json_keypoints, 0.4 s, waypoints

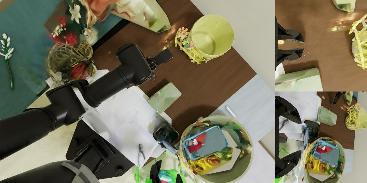R 266 -210 197, 56 14 -82, 20 -98 -3, 92. L 502 181 53, 28 -4 -96, -18 -98 -1, 18. Camera 341 99 840, 4 5 -100, 77 -64 0
{"right": {"points": [199.3, -226.8, 295.4, 254.9, -155.3, 198.7, 277.3, -265.4, 195.5]}, "left": {"points": [468.8, 185.7, 168.0, 498.9, 161.7, 52.8, 505.8, 199.5, 53.1]}}

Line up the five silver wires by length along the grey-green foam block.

{"left": {"points": [475.5, 137.6, 156.9, 519.6, 131.9, 43.7, 506.7, 169.3, 43.7]}}
